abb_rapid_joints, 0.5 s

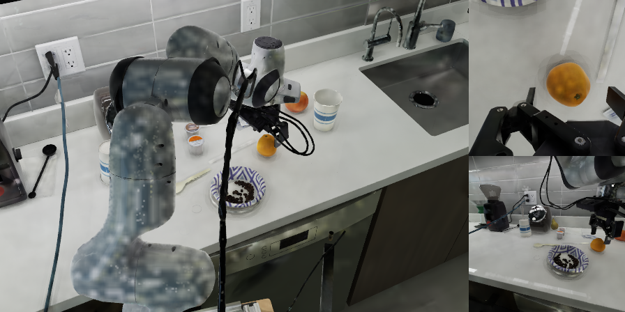R joints -19 28 -19 -108 13 139 19, 530 -391 64, 7 -6 -100, 89 46 3, 88. Camera -516 -43 1066, 69 -17 -70, -23 -97 0
MoveAbsJ [-18.5,28.0,-19.2,-107.6,12.5,139.0,19.0], vmax, fine, tool0;
g_MoveTo 88.0;

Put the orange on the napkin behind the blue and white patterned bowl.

MoveAbsJ [-20.3,33.6,-17.5,-105.3,15.1,142.3,16.2], vmax, fine, tool0;
